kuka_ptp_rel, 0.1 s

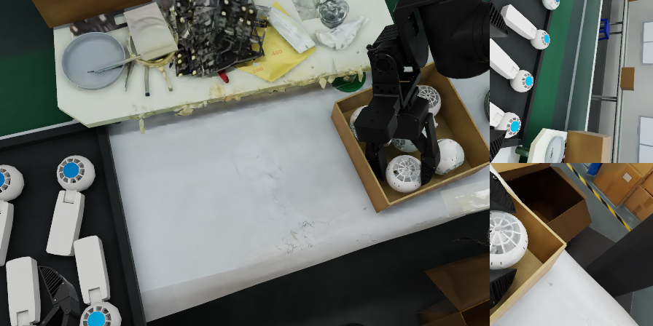R joints 57 -123 -20 -96 -36 -16 80, 266 -343 47, -62 17 -77, 73 49 -48, 61. L joints 3 7 8 -156 15 77 -3, 474 224 200, 94 -14 -30, -14 -99 2, 94. Camera 233 21 889, 24 -19 -95, -61 -79 0

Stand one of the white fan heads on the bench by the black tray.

R: PTP_REL {A1 -1.38, A2 0.48, A3 0.37, A4 -0.79, A5 -0.10, A6 0.46, A7 0.71}
R: GRIP(48.4)
